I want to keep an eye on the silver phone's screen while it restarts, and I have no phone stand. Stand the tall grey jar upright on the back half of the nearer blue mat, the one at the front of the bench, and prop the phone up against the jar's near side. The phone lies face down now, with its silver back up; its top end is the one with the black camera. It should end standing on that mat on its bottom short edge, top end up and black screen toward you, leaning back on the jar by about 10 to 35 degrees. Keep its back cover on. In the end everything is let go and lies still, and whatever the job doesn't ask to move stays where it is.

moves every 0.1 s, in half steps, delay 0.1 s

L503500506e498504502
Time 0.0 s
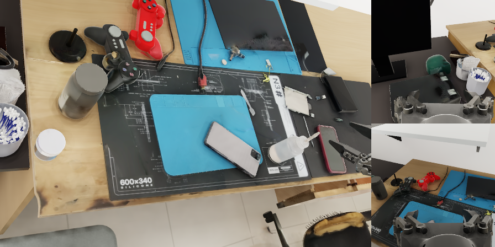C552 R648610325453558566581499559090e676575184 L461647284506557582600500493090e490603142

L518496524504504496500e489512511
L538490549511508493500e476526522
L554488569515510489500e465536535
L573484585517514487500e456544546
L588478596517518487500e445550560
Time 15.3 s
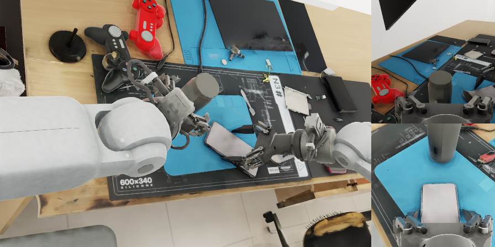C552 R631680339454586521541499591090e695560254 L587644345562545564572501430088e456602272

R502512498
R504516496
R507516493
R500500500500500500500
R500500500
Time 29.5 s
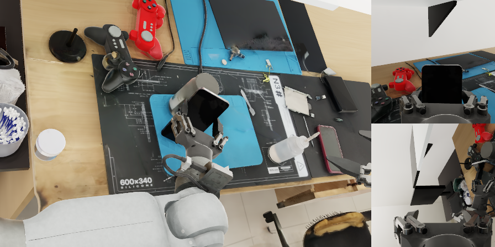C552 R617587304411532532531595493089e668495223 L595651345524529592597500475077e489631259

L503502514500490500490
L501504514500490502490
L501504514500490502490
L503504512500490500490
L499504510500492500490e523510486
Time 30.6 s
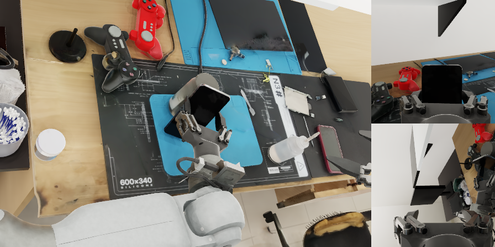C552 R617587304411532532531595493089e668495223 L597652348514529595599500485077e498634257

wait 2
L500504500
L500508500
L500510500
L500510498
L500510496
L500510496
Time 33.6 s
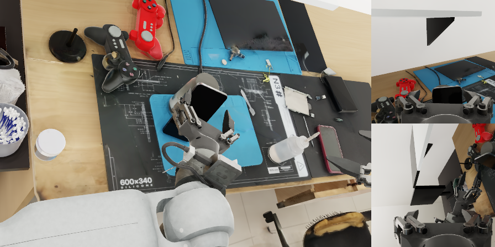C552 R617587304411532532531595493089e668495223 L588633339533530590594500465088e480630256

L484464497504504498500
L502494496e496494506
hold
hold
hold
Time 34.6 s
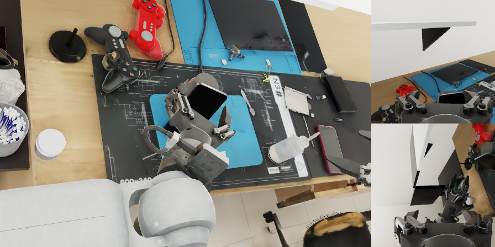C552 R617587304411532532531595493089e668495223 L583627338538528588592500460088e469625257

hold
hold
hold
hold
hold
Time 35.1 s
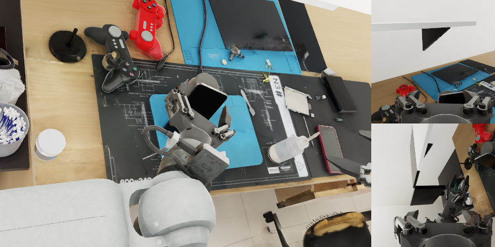C552 R617587304411532532531595493089e668495223 L583626338538528588592500460088e469625257

hold
hold
hold
hold
hold
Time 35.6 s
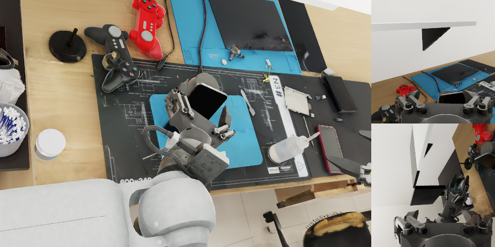C552 R617587304411532532531595493089e668495223 L583626338538528588592500460088e469625257

done
